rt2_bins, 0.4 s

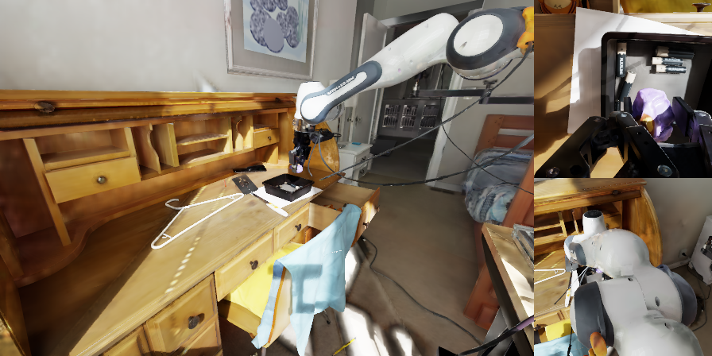R 775 -186 111, 13 -3 -99, 12 99 -1, 41. Camera 387 637 404, 52 -78 -35, -84 -55 -2

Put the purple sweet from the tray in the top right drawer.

0 101 105 121 122 135 113 252
